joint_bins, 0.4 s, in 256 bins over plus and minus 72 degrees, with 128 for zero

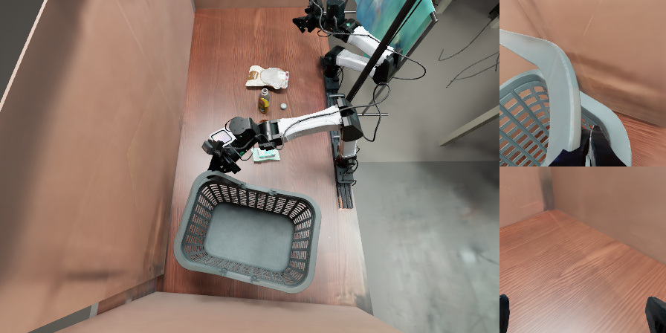R joints -46 18 20 -19 -2 0, 178 -424 235, 70 -67 -26, -69 -72 -1, 88. L joints 6 109 92 1 -35 12, 552 402 323, 73 65 -22, 56 -75 -35, 0. Camera 411 651 1072, 1 -35 -94, -100 0 -1

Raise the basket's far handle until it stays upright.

128 128 128 128 128 128 225 133 110 118 121 133 129 0
